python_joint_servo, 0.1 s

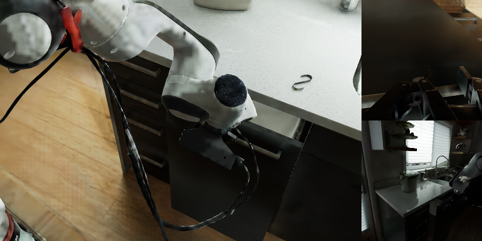R joints 1 27 -24 -122 57 143 -79, 557 -190 -91, 26 26 -93, -21 96 21, 35. Camera -10 -518 783, 50 38 -78, 60 -80 0
arm.servo_j([0.010, 0.478, -0.423, -2.123, 0.996, 2.492, -1.386])
arm.gripper.move(0.035)

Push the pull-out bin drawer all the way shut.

arm.servo_j([-0.004, 0.594, -0.366, -1.941, 1.076, 2.526, -1.384])
arm.gripper.move(0.034)
